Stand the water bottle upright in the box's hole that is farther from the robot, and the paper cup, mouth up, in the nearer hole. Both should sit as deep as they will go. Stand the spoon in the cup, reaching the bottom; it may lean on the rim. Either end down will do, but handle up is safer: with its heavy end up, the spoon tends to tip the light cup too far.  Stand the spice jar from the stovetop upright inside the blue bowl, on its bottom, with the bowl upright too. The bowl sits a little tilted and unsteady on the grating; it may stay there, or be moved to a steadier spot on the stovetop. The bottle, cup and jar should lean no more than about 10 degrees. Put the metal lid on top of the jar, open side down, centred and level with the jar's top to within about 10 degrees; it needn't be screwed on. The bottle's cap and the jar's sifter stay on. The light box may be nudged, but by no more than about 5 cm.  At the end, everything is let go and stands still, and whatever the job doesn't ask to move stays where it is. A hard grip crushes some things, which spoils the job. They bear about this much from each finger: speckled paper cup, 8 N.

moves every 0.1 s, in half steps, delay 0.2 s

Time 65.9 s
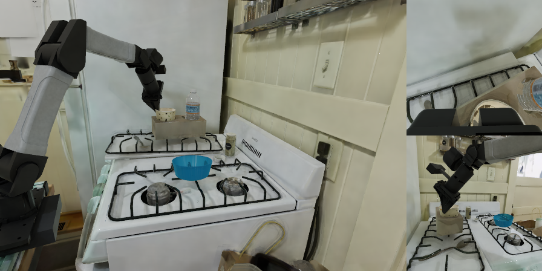C519 R455554468515574565599490489004

R508490497508504497500
R507496495506504498500
R505496494504504499500
R505496494504504499500
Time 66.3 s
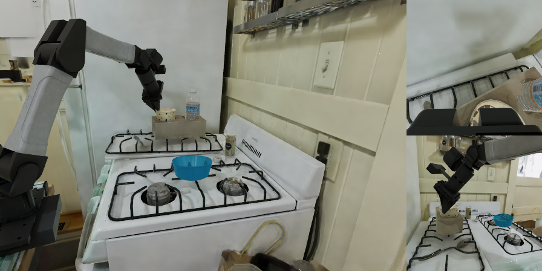C519 R455554468516574566599489489004

R505496494504504499500
R505496494
R507494495
R505494494503504501523
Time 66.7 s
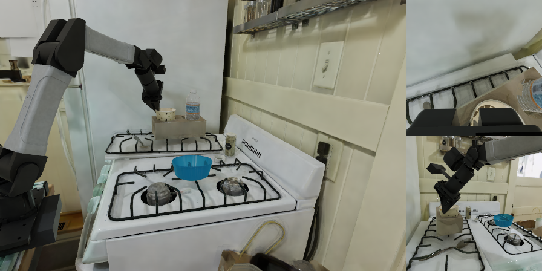C519 R455554468516573566599489488004

R504496495503504501523
R502492496502502499514
R503486501
R505478504506502498500
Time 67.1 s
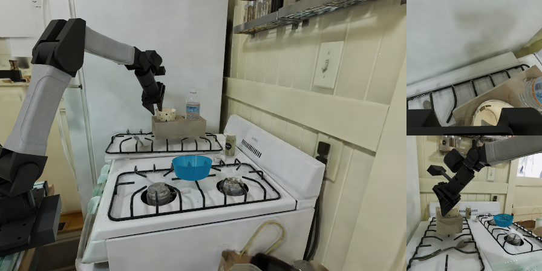C519 R455556467515574566599490488029

R505480504506502498500
R504484502
R504492502
hold
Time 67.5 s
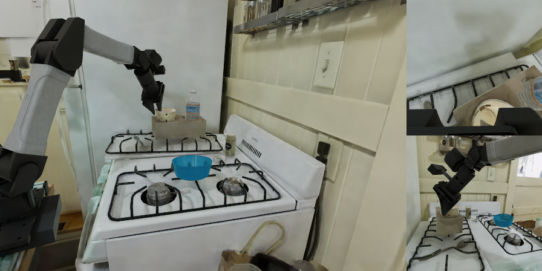C519 R455554467516572567599489488026

R503504501
R503504501
R502504499
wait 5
R498494497496500501500
R496486491494500502500
R495474489491500504500
R493470486489500505500
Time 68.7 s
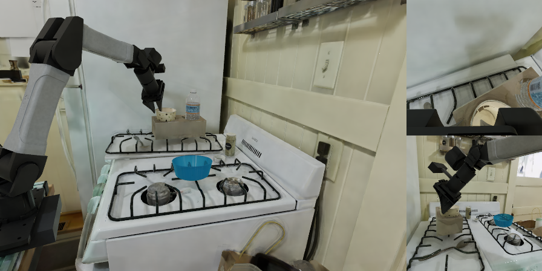C519 R455552467517572568599489487026

R491462484487496502500
R490468482484492501500
R472482473478478496500
R454500466474466491500
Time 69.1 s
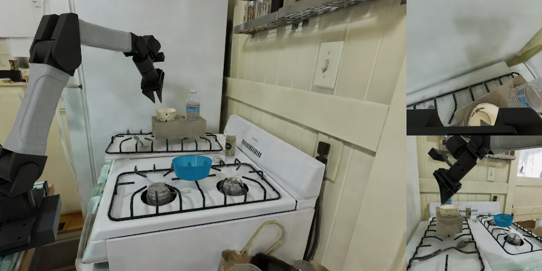C519 R456539468518569570598488487026

R440540452463458492495
R430562441458454492495
R425560447462450490495
R429558450465450488500
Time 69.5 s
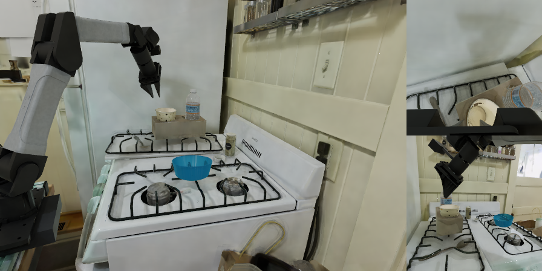C519 R453538464513575565598482501017

R439558464474452484500
R449564475481454484500
R459574480484460484500
R470578489487466485500
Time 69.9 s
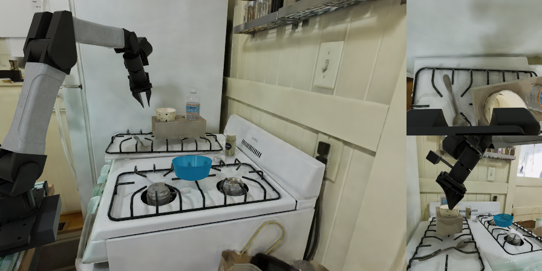C519 R444549457504584554595479525020

R478576493490472485500
R486546500496480488500
R490536507498484490500
R492528513500486493500
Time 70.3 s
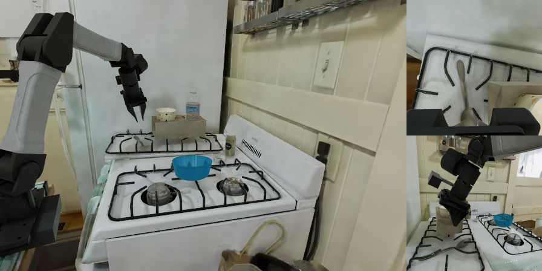C519 R440561453501589546591480537020

R488536511498488494500
R485544506493488497500
R484548501492488498500
R487544502492490498500
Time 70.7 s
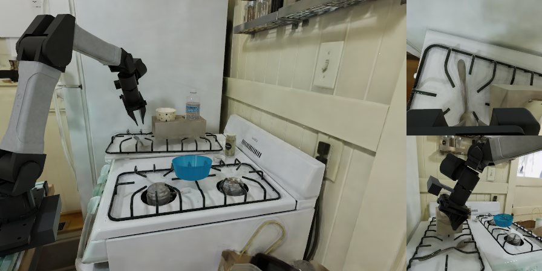C519 R440564454501588547589477540020

R486550500490492500500
R484554499488492501500
R484556499488492501500
R484558499486492500500
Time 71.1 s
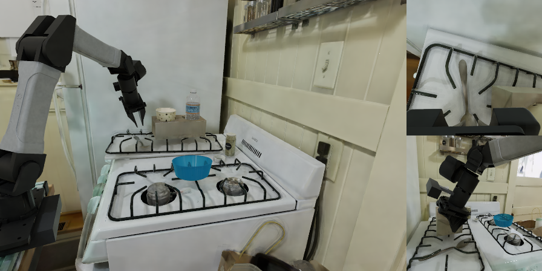C519 R439565455501588547588476542020

R486554497487492502500
R486546497488492501500
R489536498490492500500
R489532498492494498500
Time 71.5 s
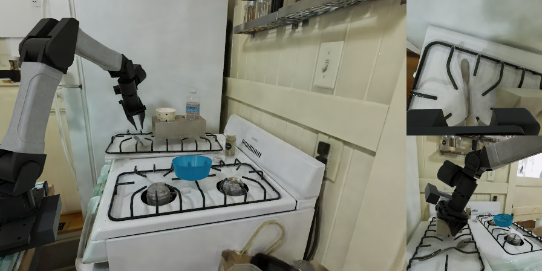C519 R439569455500589545588478543020

R489532498493494500500
R489532498493494500500
R488530496491494501500
R492524496493496500500
R495512496
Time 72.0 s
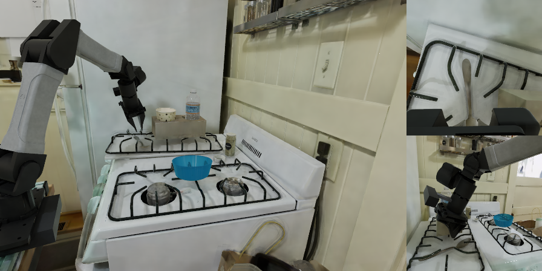C519 R438571455500590544587478544020

R499500496
R501496497
R502496499
R502496499
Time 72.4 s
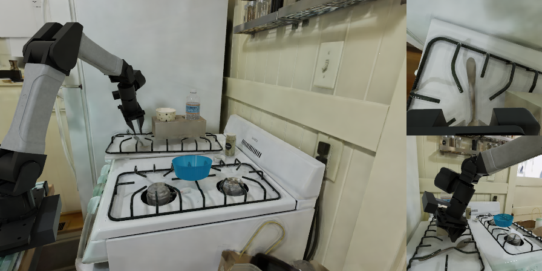C519 R437574455499591542586480546020

R502496499
R502496499
R501496497
R502496499
R501496497
R500496500
hold
R502496499
hold
R500496500
hold
R500496500
R501496502
R501506509503496501500
R503516518503492501500
R503526525504490499500
R504536531504490499500
R503536529504492502500
R502540528
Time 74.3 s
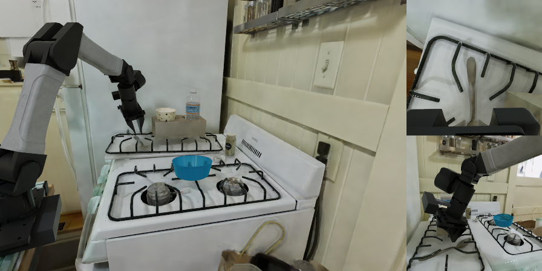C519 R438574455499591542585478549020

R499536527504498502500
R499530527
R500530524
R500532522
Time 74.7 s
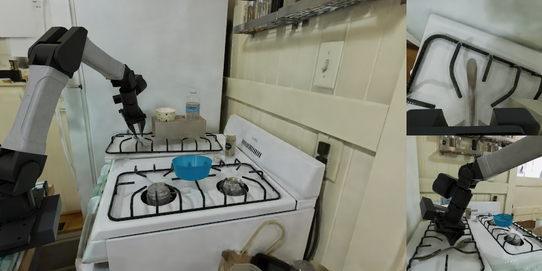C519 R438578457498591541584479550020

R501538519501502502500
R499536516
R498536511
R497534509498500501500
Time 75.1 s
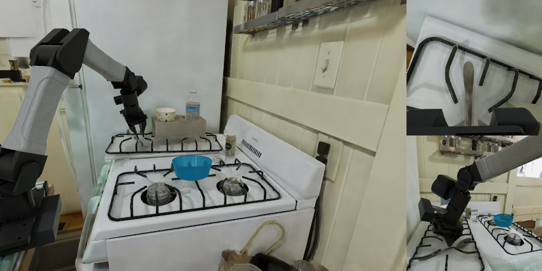C519 R438580459499590543584478549020

R498528511
R497528509
R496526508
R496524508
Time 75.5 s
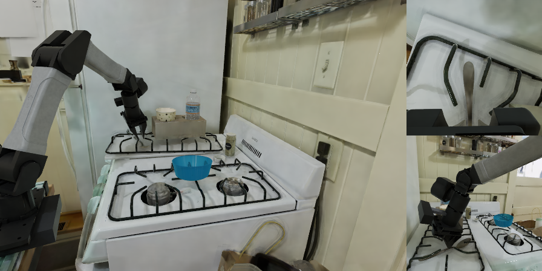C519 R438581459499591542584478550020

R497522509
R497522507
R496514505
R497504502
